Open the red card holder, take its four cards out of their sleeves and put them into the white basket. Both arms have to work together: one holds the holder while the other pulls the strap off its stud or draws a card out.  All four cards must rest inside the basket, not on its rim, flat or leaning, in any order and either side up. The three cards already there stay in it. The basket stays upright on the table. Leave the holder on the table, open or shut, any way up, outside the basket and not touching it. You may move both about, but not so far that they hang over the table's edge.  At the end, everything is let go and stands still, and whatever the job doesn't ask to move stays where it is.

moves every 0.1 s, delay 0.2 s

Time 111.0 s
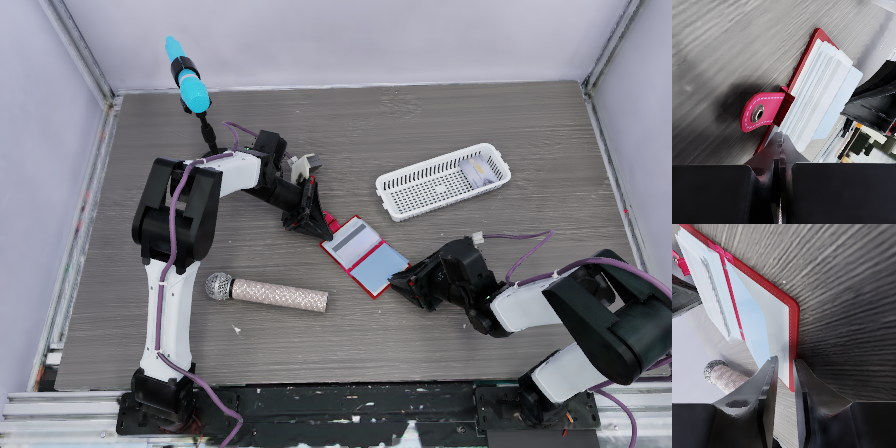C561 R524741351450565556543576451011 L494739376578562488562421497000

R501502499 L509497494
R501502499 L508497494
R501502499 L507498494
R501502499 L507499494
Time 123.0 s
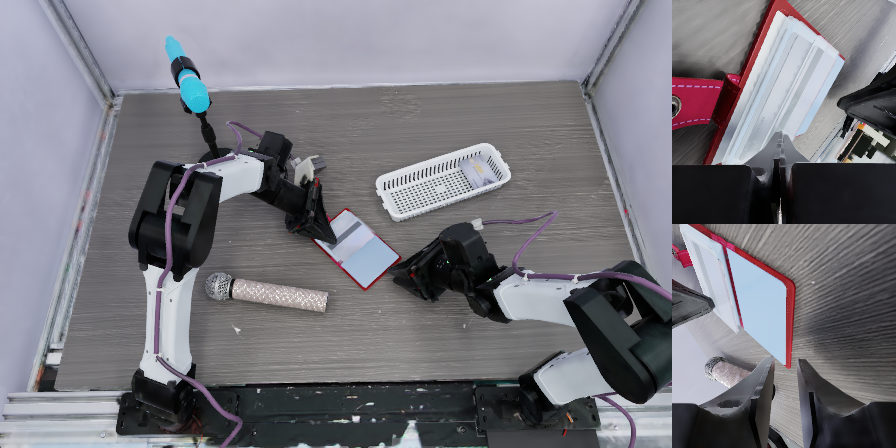C561 R524736353449568553547573451016 L495737373576564488564423497000

R497493505 L505488503501500495500
R498496504 L505489502501501495500
R499497503 L505491502501501495500
R499498503 L505493501501501495500
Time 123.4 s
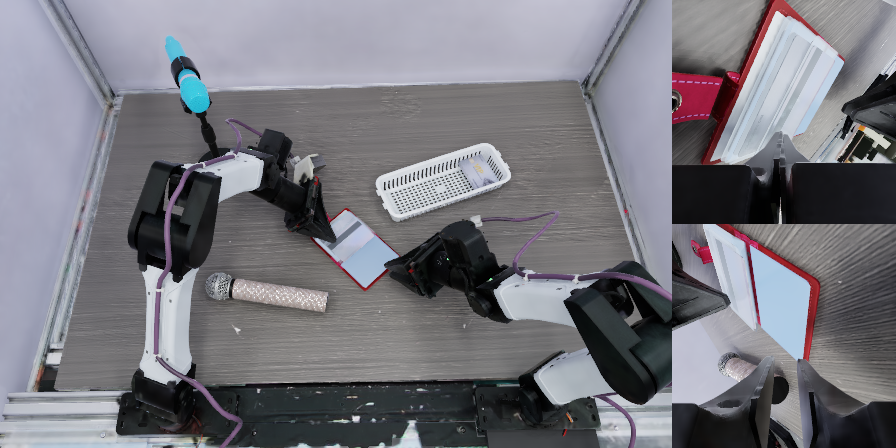C561 R522733355447565554544576452016 L495736373575565489565424497000

R499498503 L503496500500501496500
R499498503 L502497500
R500499502
hold
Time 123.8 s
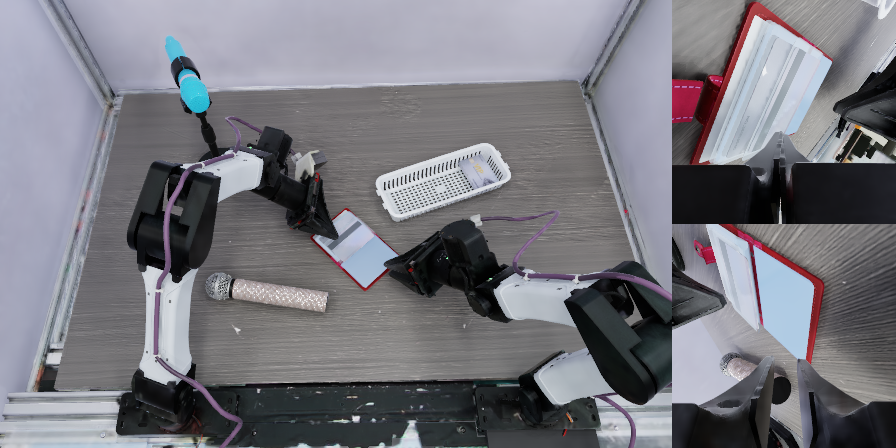C561 R522733355447565555544576453016 L496734374578562489562422496000

R501502500
R501502499
R501502499
R502502500
